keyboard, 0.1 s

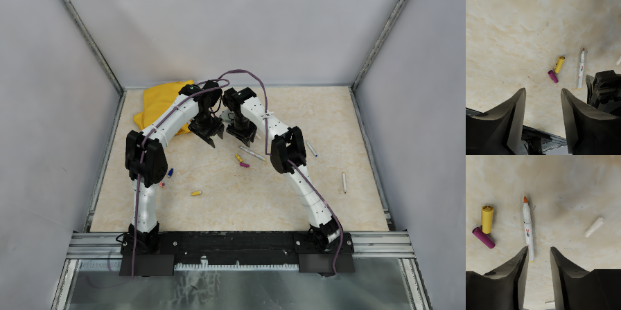R 37 909 565, -1 100 0, 53 1 85, 25. L -93 829 526, 4 99 9, 64 -10 76, 39. Camera 961, -3 87 48, 100 3 0

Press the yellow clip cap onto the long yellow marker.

R> f1 s1 L> x1
